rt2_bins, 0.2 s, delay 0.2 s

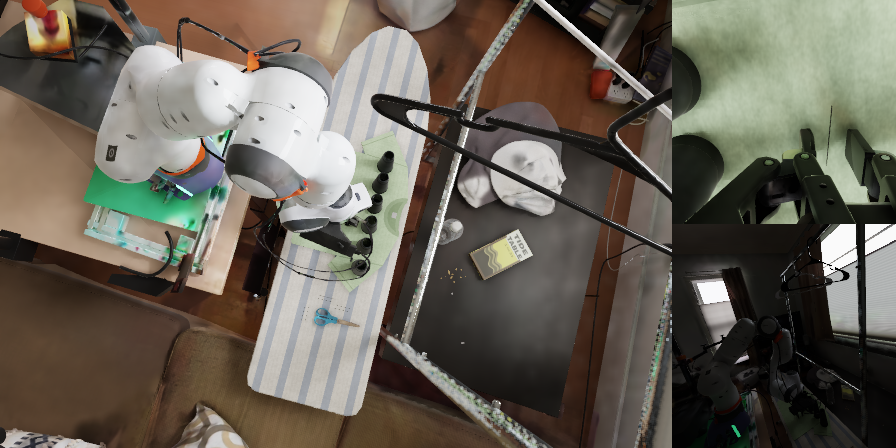R 368 3 148, -1 0 -100, -99 10 1, 25. Camera 435 -202 1425, -5 15 -99, 95 30 0

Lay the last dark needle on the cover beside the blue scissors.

0 128 128 128 128 128 128 179
